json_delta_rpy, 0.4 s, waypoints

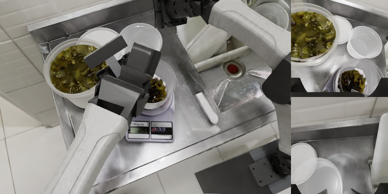R 539 -147 149, 67 13 -73, 0 -98 -17, 46. L 344 41 197, 67 -3 -74, 16 -97 18, 45. Camera 84 99 764, 35 -14 -92, -38 -93 0

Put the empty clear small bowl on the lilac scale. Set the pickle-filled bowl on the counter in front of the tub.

{"right": {"position": {"x": -0.6, "y": 1.2, "z": -10.6}, "rotation": {"roll": -0.5, "pitch": 1.1, "yaw": -0.3}}, "left": {"position": {"x": 4.6, "y": -9.4, "z": -20.4}, "rotation": {"roll": 0.5, "pitch": 4.1, "yaw": -0.5}, "grip": 0.62}}
